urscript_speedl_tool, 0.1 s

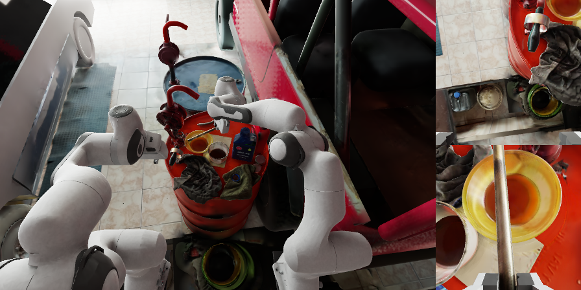R 12 978 796, -14 98 -16, -34 10 94, 13. L -275 805 476, 0 100 -1, 100 0 0, 78. Camera 1101, 1 82 57, 100 -2 0

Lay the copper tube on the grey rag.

speedl(in_tool([0.142, -0.179, 0.053, -0.03, -0.02, -0.19]), a=5) # right
rq_move(255) # right
speedl(in_tool([0.000, 0.000, 0.000, 0.00, 0.00, 0.00]), a=5) # left
rq_move(0) # left
